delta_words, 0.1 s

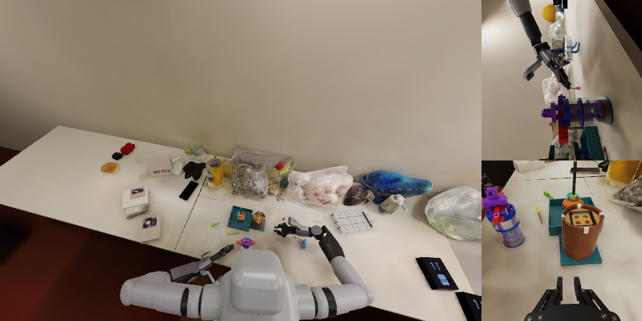R 256 1197 439, -84 49 24, 30 4 95, 17. L -31 1167 318, 86 -1 52, -1 100 2, 27. Camera 1269, 2 76 65, 100 -2 0

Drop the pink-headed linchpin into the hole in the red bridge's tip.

R right 30 up 2 away 23 cw 4 tipright 3 close 1 L right 0 tipaway 0 close 1
